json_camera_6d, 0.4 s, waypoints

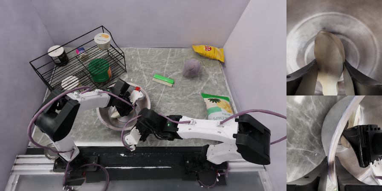R -23 135 803, -63 18 76, -53 -81 -24, 15. L -95 82 923, 40 27 88, 48 76 -45, 44. Camera 861, 2 -51 -86
{"right": {"position": [-0.023, 0.135, 0.803], "rotation": [-0.574, 0.550, -0.607, -0.529, -0.815, -0.239], "gripper": 0.015}, "left": {"position": [-0.095, 0.082, 0.923], "rotation": [0.784, -0.597, -0.171, 0.476, 0.755, -0.451], "gripper": 0.044}}

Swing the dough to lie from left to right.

{"right": {"position": [-0.023, 0.135, 0.802], "rotation": [-0.573, 0.550, -0.607, -0.529, -0.815, -0.239], "gripper": 0.007}, "left": {"position": [-0.091, 0.081, 0.905], "rotation": [0.874, -0.320, -0.366, 0.094, 0.850, -0.519], "gripper": 0.042}}
